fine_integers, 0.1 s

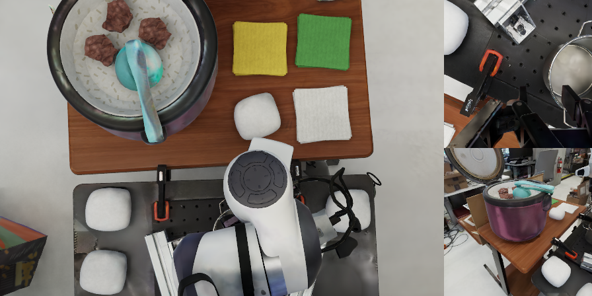R 278 -43 82, -17 -11 -98, -49 87 -2, 43. Camera 328 50 1003, 7 -2 -100, 0 -100 2
27795,-4261,8170,7450,-28538,988,4330

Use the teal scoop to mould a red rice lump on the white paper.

29566,-315,15538,6950,-29821,463,4361
